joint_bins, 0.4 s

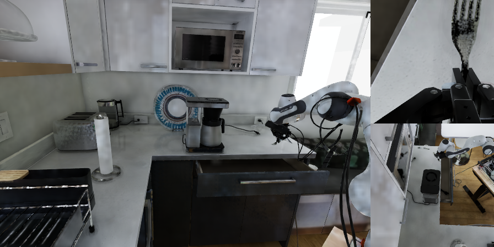R joints -52 48 12 -70 -21 133 58, 579 -592 255, 13 -28 -95, 99 -2 14, 8. Camera 62 627 716, 76 -58 -30, -60 -80 3

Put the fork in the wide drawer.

130 128 126 129 128 127 128 0
